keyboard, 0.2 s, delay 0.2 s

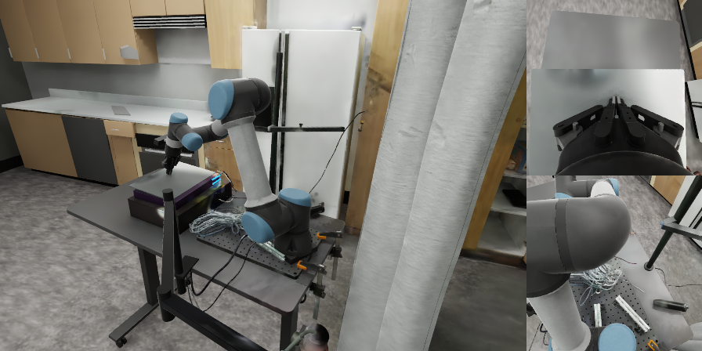R -456 577 1348, -31 94 15, 43 0 90, 1. Camera 746, 0 41 91, 100 0 0

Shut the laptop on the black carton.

> f2 x1
